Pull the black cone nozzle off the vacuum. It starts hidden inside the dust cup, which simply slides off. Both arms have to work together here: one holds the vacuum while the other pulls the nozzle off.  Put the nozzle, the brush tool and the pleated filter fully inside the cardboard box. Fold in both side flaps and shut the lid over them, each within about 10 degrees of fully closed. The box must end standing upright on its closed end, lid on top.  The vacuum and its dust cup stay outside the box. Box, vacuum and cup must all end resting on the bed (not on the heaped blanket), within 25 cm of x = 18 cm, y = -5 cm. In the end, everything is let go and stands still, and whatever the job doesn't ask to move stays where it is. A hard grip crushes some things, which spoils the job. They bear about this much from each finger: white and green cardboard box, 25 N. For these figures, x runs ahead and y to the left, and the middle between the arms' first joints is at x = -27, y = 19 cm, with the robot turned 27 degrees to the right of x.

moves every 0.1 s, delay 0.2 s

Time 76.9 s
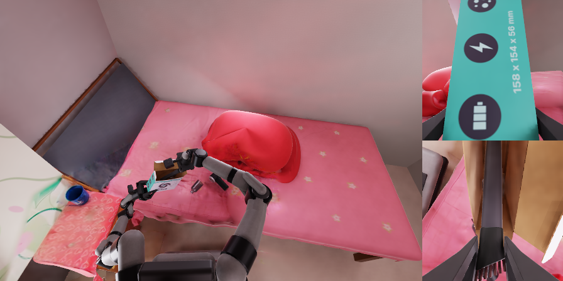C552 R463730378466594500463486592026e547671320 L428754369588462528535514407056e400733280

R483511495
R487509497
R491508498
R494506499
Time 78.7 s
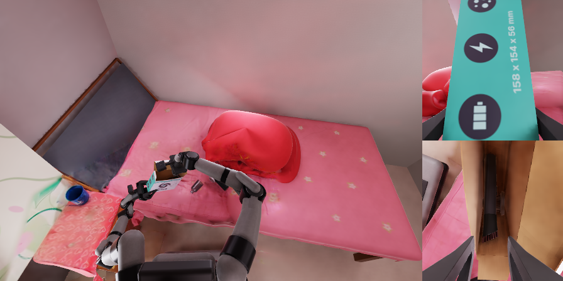C552 R458727376466594501463486592033e546671320 L428754369588462528535514407056e400733280

R524508497510486505495 L516510500494506510500
R524516500510487505495 L520512501492507513500
R519520496510486505491 L521509502492508515500e489486503
R516519494511485505491 L520510503492508515500
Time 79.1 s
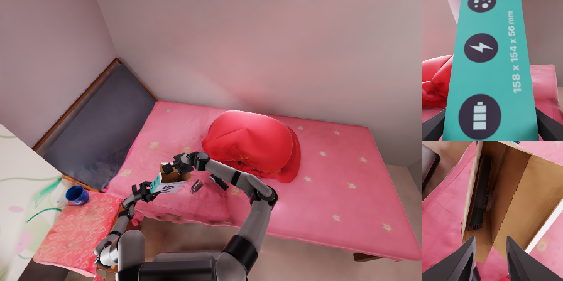C552 R465728375458591506447471579028e555671316 L435759368594474523527509404056e399731280

R517518495511485505491 L521514502493507513500
R518518495510486505491 L522517502493506511500
R517518495510486505491 L518517502496503507500
R517518495511485505493e514516490 L514516504
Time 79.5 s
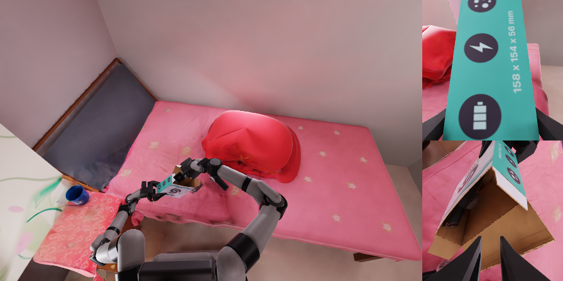C552 R471735374449585510434454560014e563676311 L444766368599493515515502401056e397728282

R518518496510485505495e512517491 L509517503
R519517497510486506495 L508516502
R519515497511486506500 L501512501501500501500
R519513496511486505500 L496510500500500503500
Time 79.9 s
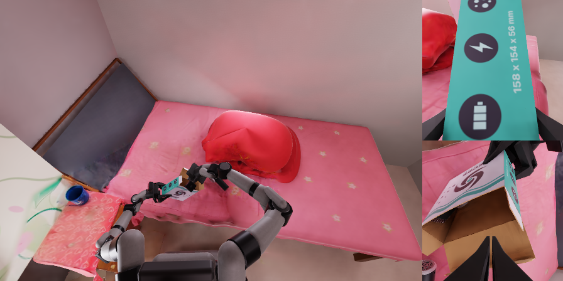C552 R477742372440579510428440536000e568682308 L449773369599496515515500401056e400729285

R520511497510486505500 L491512499499500505500
R518509498509487505500 L489513498498500505500
R513506498506492503500 L492511498498500504500
R510505497505493502500 L494510498499500504500
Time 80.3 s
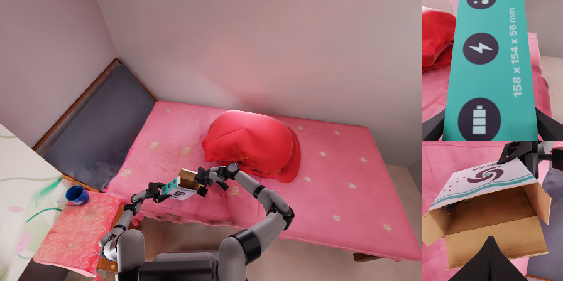C552 R484746371431572509429431511000e570686307 L446774369599498515515502401057e402730286

R509502498505493502500 L495509498499500504500
R510502499504494502500 L495509498499500504500
R509503498504495502500 L495509498499501504500
R508502499503496502500 L495509498498500503500
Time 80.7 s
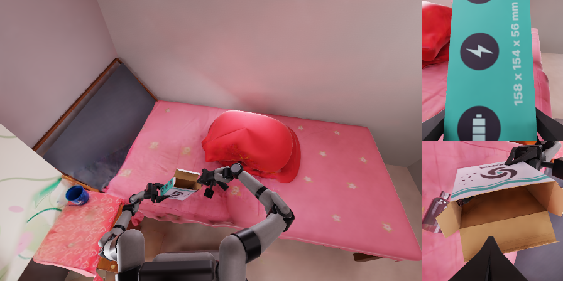C552 R488748371428569507431428499000e571689306 L445776369599500515515502401056e402730287

R505501498501497501500 L497507498
R504501499502497500500 L498505498
R504501499503496501500 L498506498499501502500
R505501498503496501500 L497507498
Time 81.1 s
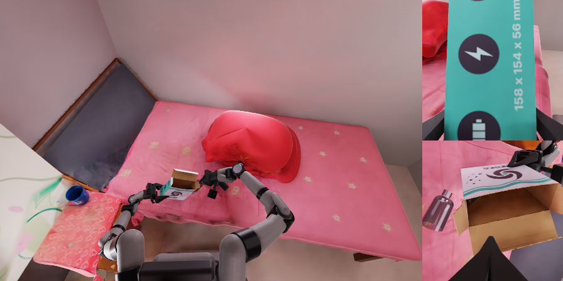C552 R490749371427568506432427493000e572690306 L443777369599502515515502401056e402730287

R505502498502497501500 L497507498499500503500
R502500499 L499505498
L500505498
L499505498
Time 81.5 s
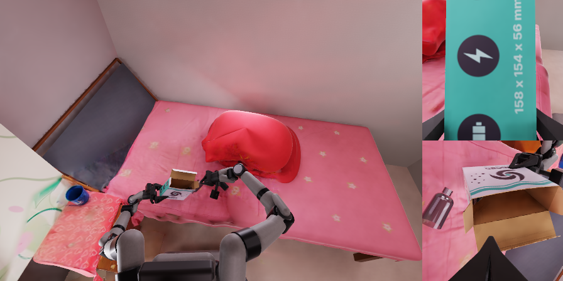C552 R491749370425566506434426489000e572691305 L442778369599503515515502401056e402730287

L500504498
L500504498
L500504498
L500503499
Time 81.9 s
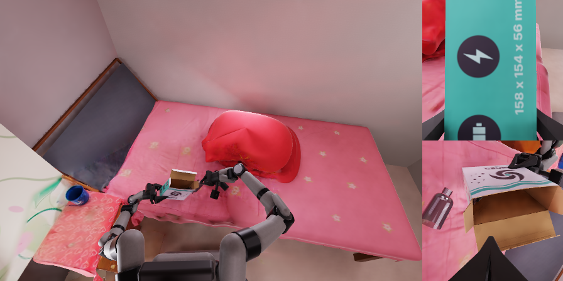C552 R491749370425566506434426488000e572692305 L442778369599504515515502401056e402730287

L501502499
hold
hold
hold
